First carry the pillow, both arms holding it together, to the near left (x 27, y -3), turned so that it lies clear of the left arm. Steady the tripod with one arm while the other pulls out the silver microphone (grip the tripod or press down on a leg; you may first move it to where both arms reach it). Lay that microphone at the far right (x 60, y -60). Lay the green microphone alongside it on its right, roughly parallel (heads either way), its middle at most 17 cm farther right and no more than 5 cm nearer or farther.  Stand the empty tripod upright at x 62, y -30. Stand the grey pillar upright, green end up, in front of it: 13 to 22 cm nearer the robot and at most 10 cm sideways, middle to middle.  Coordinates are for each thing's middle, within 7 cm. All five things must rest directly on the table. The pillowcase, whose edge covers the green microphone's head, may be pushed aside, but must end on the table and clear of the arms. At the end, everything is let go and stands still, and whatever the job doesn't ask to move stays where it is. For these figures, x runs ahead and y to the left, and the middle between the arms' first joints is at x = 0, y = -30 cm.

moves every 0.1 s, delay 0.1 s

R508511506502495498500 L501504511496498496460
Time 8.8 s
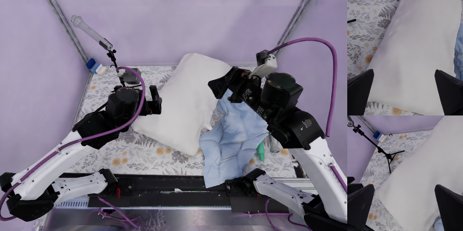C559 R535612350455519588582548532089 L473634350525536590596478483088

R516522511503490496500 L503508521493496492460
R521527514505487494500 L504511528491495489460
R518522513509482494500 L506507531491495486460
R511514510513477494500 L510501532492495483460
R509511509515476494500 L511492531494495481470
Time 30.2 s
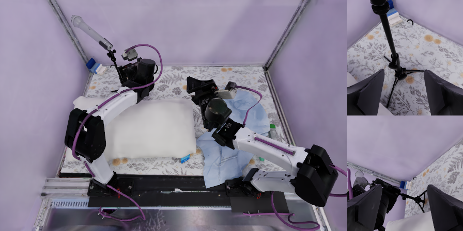C559 R518634373493494600546588509067 L440656402437519575577504563056

R494476538507501513500 L492512505508485505500
R497475547507503514500 L491512505509483506500
R496479539507501512500 L493514505507486505500
R496480538507501512500 L493514505507486506500
R496480540507502512500 L493512504508485506500
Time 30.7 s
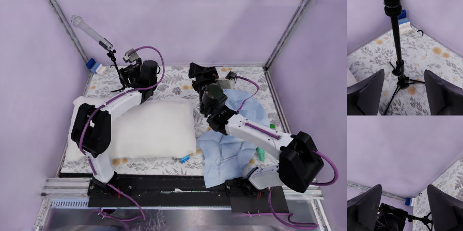C559 R520631386502491600539592507067 L437657403426510567567502574056

R498477548507504513500 L492513504509484506500
R498481540507502512500 L493515503506486505500
R500483539507503511500 L495513501504490503500
R501484541506504511500 L497510500502494501500
R502481547507505512500 L498510500502496501500
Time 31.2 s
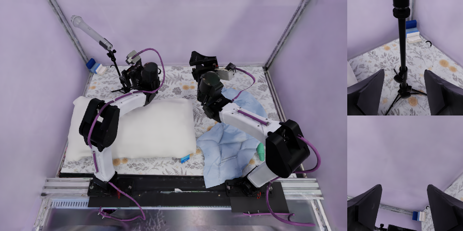C559 R522627399511489599532595507067 L435657404418501558558499582056

R502485541506504511500 L499513501
R502492536505503509500 L500514502
R501494532504503508500 L501515502
R499495531503502507500 L501512502
R499497529503502506500 L500506501
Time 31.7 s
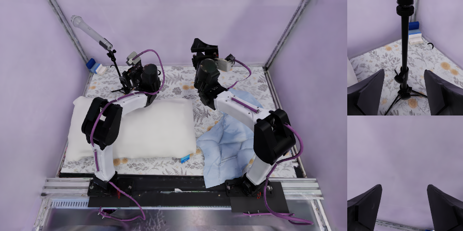C559 R524623411520486597523597509067 L435660404417500556556499583056

R499499525502501505500
R498500522502500504500
R498501521502500504500
R498501520502500504500
R497501520502500503500
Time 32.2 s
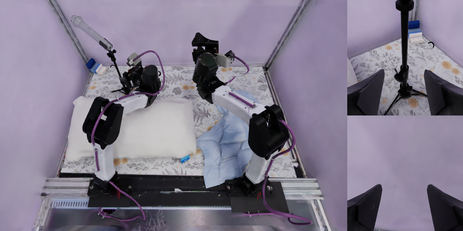C559 R525621416524487596520598509067 L435660404417500556556499583056

R497502520502499503500
R497502518502499503500
R497503515502498502500
R496503513502498502500
R495503512502498502500
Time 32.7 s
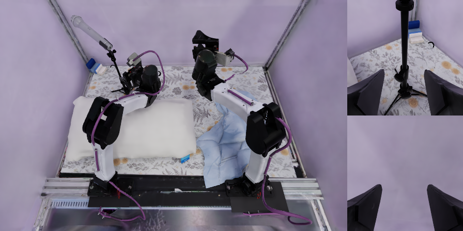C559 R526621418526487596519598508067 L435660404417500556556499583056

R495503512502498502500
R494503512502497502500
R495503510502498501500
R496501506502497501500
R496495502503497501500
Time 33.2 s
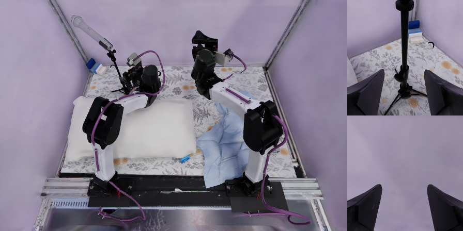C559 R526625421527488596519598507067 L435660404417500556556499583056

R497491499503498501500
R498491498503499501500
R499494498
R500498499
hold
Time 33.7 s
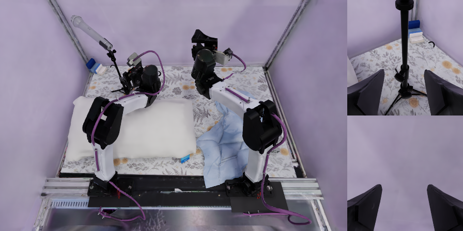C559 R525622422525486596517598510067 L435660404417500556556500583056

hold
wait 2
L488499508500501500496
L476499517500503500500
L475499519500503500500
L466499524500502500495
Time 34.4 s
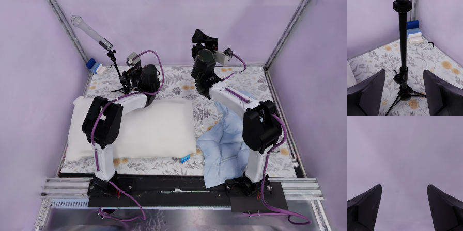C559 R525622422525485596517598511067 L431660407417500556556500583054

L467498527500502500495
L479497523501503500500
L485496521501503499490
L490495517502503499490
L495493514503502499478
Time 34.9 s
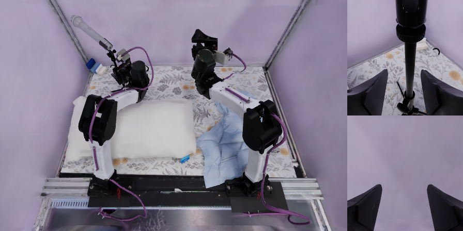C559 R525622422525485596517598510067 L422661412418501557557502582041

L495494511503501499484
L497495509502501499489
L498494508
L498493507
L497493507503500499500
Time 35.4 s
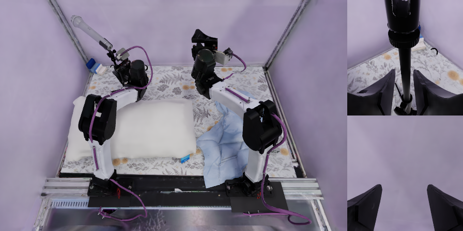C559 R525622422525485596517598510067 L421662413419501558558502581025

L497493505503500499475
L498497503502499500475
L499499502501500500485
L500500501501500500492
L500500501501500500492
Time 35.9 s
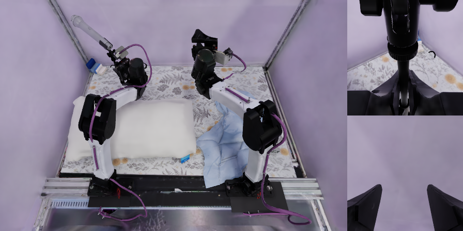C559 R525622422525485596517598510067 L420660414419500558558500581008

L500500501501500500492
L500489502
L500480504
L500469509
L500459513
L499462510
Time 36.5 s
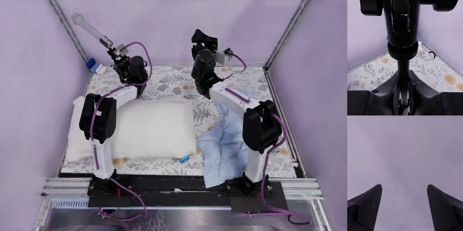C559 R525622422525485596517598510067 L420657418419501558558502581008

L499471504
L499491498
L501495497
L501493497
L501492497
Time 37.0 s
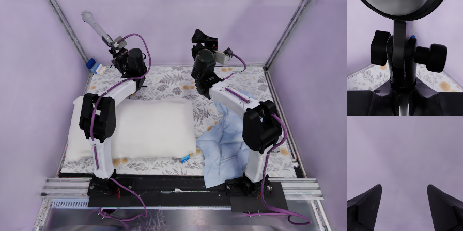C559 R525622422525485596517598510067 L420652419419500558558501581007

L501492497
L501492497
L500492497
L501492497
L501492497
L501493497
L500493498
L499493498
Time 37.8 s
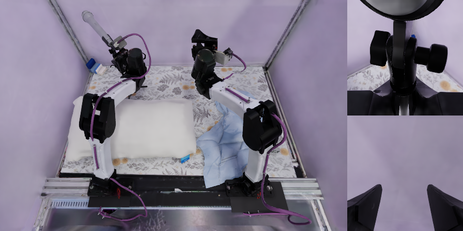C559 R525622422525486596518598510067 L420652419419501558558502581007

L499493499
L500493499
L500494500
L500496500
L500497500
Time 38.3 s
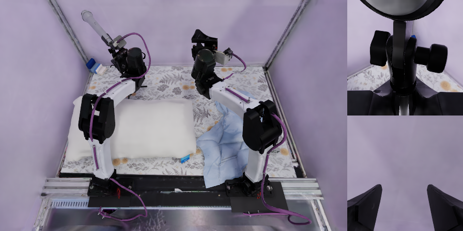C559 R525622422525486596518598510067 L420650419419501558558501581007

L500498501
L500498501
hold
hold
hold
hold
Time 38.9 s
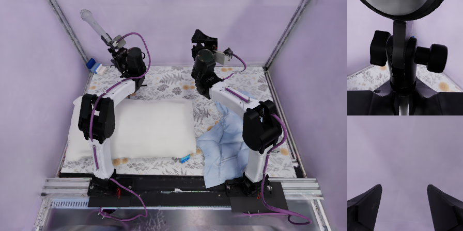C559 R525622422525486596518598510067 L420650419419500558558499581007

hold
hold
L503493504500501502494
L505484508502503503494
L507476512503504504494
L509472515504505504494
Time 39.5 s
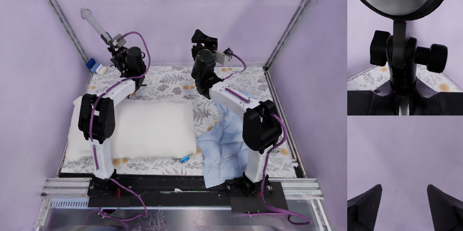C559 R525622422525486596518598510067 L420646419419498558558500581007

L523481520503513504494
L537494525501521503494
L536506523498520503494
L545510521497524503494
L550511518497527502494
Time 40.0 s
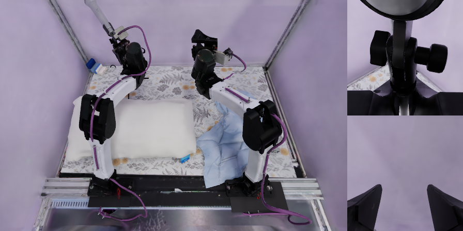C559 R525622422525486596518598510067 L427639424428493569569497572007

L555511513497531502494
L559513507497533502494
L561511501497534502494
L561506499499534500494
L546504499499526499494
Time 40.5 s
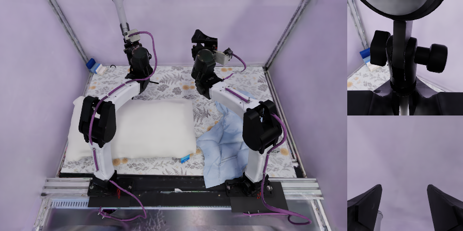C559 R525622422525486596518598510067 L445640426455493589589501545007

L546505498499525499494
L548507497499526499494
L540510497498522500494
L546510496499524499494
L550507495499526499494
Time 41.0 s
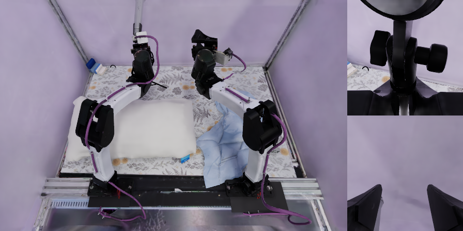C559 R525622422525486596518598510067 L458640426479493597598501521007

L541506495499522499494
L546504494500524499494
L550503493500526498494
L541504494500522498494
L546504494499524498494
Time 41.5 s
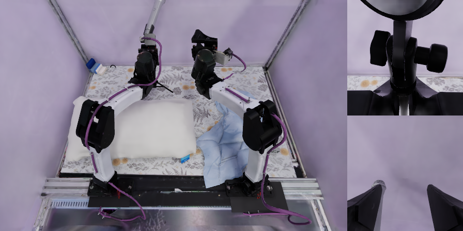C559 R525622422525486596518598510067 L472641426504493600600502496007

L550504495499526498494
L541504496499522498494
L547502498500524498494
L552500500500526498494
L544499502501522498494
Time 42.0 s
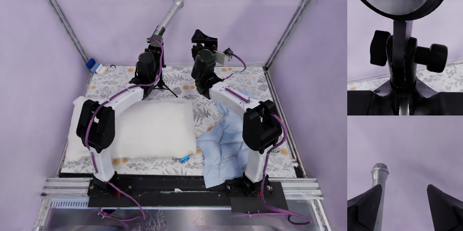C559 R525622422525486596518598510067 L484641424527495596596502473007

L550504504500524498494
L554512505498526499494
L546515506497522499494
L549516505497524499494
L552516504497526500494
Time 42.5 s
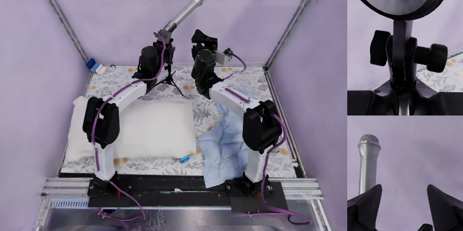C559 R525622422525486596518598510067 L497638426549493587587502451007

L543512504498522499494
L540512507498521499494
L536516508497519499494
L529515516497515499494
L520519519496510499494
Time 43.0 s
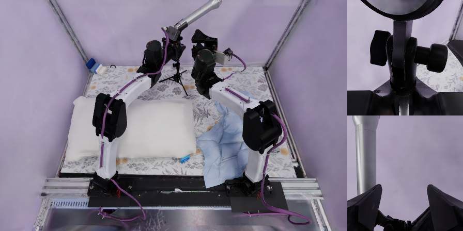C559 R525622422525486596518598510067 L510637430568491573574503432007

L512524521495506500494
L506526523495504500494
L502529522496502500494
L499532521496501500494
L497533516496501500494
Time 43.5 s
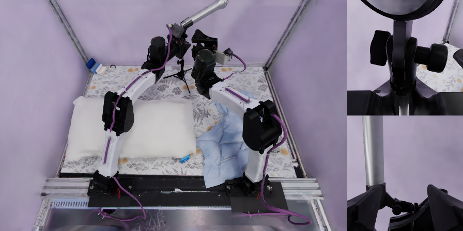C559 R525622422525486596518598510067 L514641435571492570570503429007

L499530512497501499494
L499526508498501499494
L500523506
L500524506
L500528506
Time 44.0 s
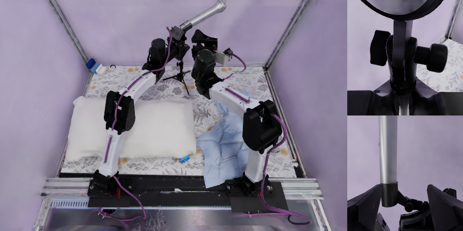C559 R525622422525486596518598510067 L514645437571494570570502429007

L500531506
L500532506497501499494
L500529506497501499494
L500526506
L500526506
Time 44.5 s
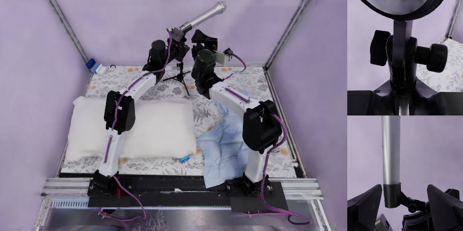C559 R525622422525486596518598510067 L514646437571494570570502429007

L500526506
L500526506
L499525506
L498519504
L498507502
hold
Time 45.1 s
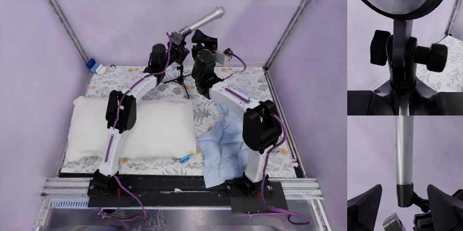C559 R525622422525486596518598510067 L514652438572494569569500428007

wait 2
R503497514
R507494528
R510491542500500501500
R508496540
R505507543497498500500
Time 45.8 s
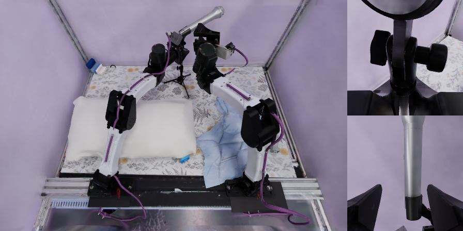C559 R529616429528483594516598513067 L514652438572494569569500428007

R502513545496497499500
R499509540497496500500
R501509535497497499496
R502510528497497499500
R499507522498497500483
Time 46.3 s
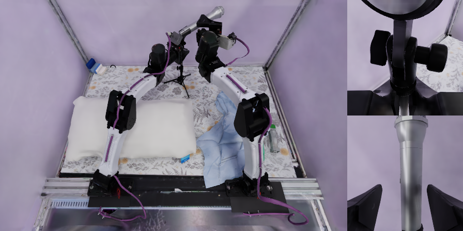C559 R531617440528485595517598510063 L514652438572494569569500428007

R497509516499497500486
R497511512498497500460
R497507510500498501460
R498505509501498501460
R498502508501498501469
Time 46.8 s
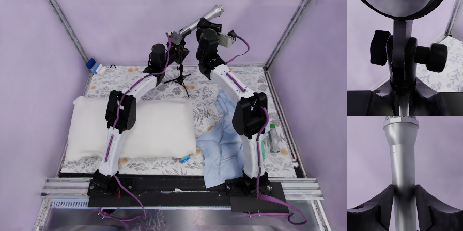C559 R531618442527487596518598508032 L513652438571494570570500429007

R499502507501498501469
R500502505501499501469
R503501500501503500490 L501501498
R505500496501506499490 L502501498
R509502496500508501490 L502501498
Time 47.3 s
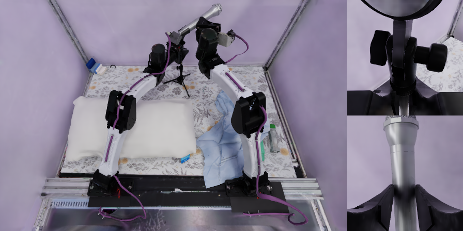C559 R530618444525487596517598509032 L513652439570494571571499430007

R511505496499509503490 L502501498
R514502496500509501490 L502501498
R515497497501509499490 L502501498
R517500498500508501490 L502501498
R519502500499508503490
R521499501500508501490
R524495502501508498490
R526497503500508500490
R528499504499508502490
R528499505499508503490
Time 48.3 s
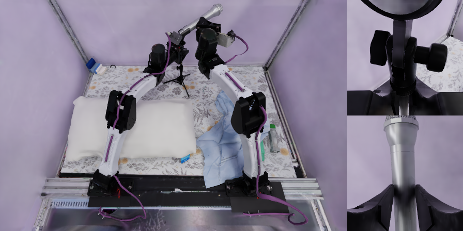C559 R530619443527487596517598509032 L513652439571494571571499429007

R531496506500508501490
R534492508501508499490
R534492507502508499490
R534493506502509500490
R535493504502510500490
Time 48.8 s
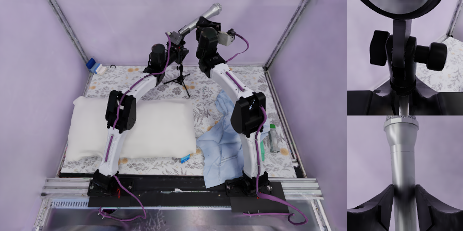C559 R530618444524488596517598508032 L513652439571494571571499429007

R535493504502510500490
R535493504502511500490
R535493504502511500490
R535493504502511500490
R535493504502511500490
R535493504502511500490
R535493504502511500490
R535493504502511500490
R535493504502511500490
R535493504502511500490
R500500500500500500490
hold
R502500500
R504500501
R504500501500501500520
R504500500500501500520
R504500500500501500519
R502499500 L497501503
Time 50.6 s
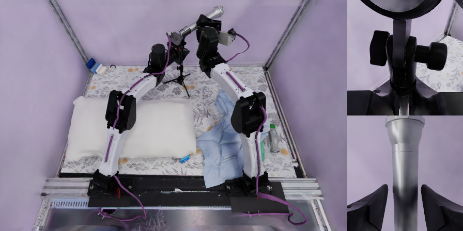C559 R531618445525488596517598508051 L514652438573493568568501427007

L497502503499497499494
R498499498 L497502503499497499494
R498500499 L497502503499497499494
R496500501501497500500 L497501503499497499494
R494500503501494500500 L496501503
R493501505501491501500 L497501502
R493501507502489501500 L497502502
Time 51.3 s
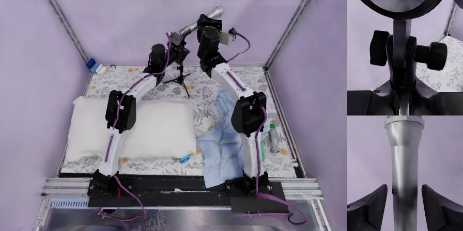C559 R530618445521488597517598509051 L514652438573493568569501427007

R497501506502492501500 L498501502
R498500504501495501500
R498498502502497501500
R498496500502498501500
R498496500
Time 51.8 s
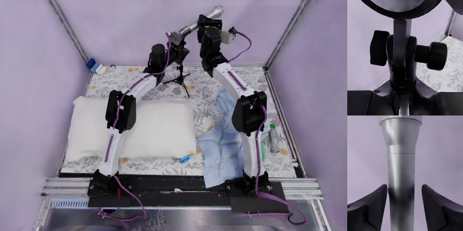C559 R529620447516488598516598510051 L514652438572493569569500428007

R499496500
R500497500
R500497500
R500498500
R501499501
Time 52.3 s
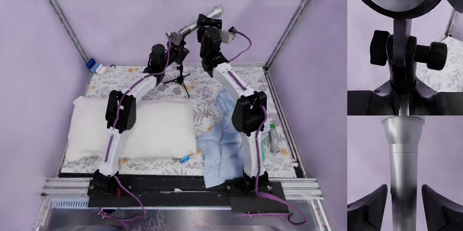C559 R529619447515486598515598511051 L514652438572493569569500428007

hold
hold
hold
hold
R501500500500500500460
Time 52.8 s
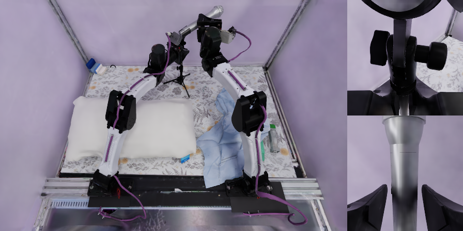C559 R529619447515486598515598512051 L513652438572493569570500428007

R501500500500500500460
R500500500499500500461
R500499499500500500468
R500500499500500500468
R500500499500500500468
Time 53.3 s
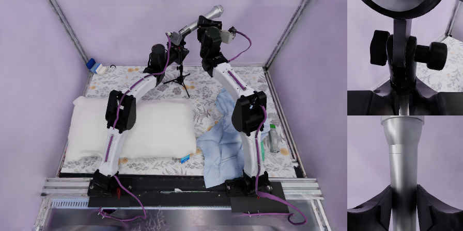C559 R529619447515486598515598511033 L513652438572493569570500428007

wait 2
R502499496500503499490
R505498493500506498490
R509501493499508501490
R512504493498509503490
R515500494499509501490
R517496494499510498490
R519499496498509500490
R521502497497509502490
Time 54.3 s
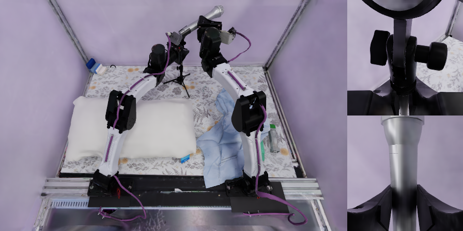C559 R530619447516486598515598512033 L514652438571493570570500429007

R524498498498509500490
R526494499499510498490
R528496500498510499490
R531498501497510501490
R532499501497510502490
R534495503498510500490
R536491505499509498490
R536491504499509498490
R535491504499510498490
R533492503500510499490
R531492502500510499490
R530492502500510500490
